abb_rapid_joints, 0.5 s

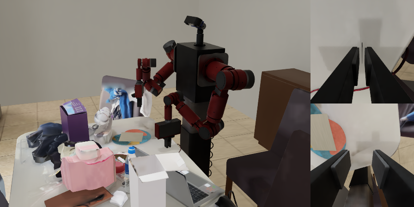R joints 147 -106 43 89 43 -127 -85, 342 -164 149, 3 8 -100, -39 -92 -9, 34. L joints -94 -103 151 -111 4 124 21, 285 200 15, 0 0 -100, -99 -17 0, 8. Camera 896 1681 856, -32 -88 -34, -94 34 0
T_ROB_R: MoveAbsJ [147.5,-105.9,43.3,88.8,43.5,-127.4,-84.5], vmax, fine, tool0;
T_ROB_R: g_MoveTo 34.3;
T_ROB_L: MoveAbsJ [-93.6,-102.9,150.9,-110.9,3.8,123.8,20.8], vmax, fine, tool0;
T_ROB_L: g_MoveTo 8.2;

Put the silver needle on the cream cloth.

T_ROB_R: g_MoveTo 34.2;
T_ROB_L: MoveAbsJ [-92.2,-104.3,149.8,-110.3,6.4,123.5,23.2], vmax, fine, tool0;
T_ROB_L: g_MoveTo 7.6;
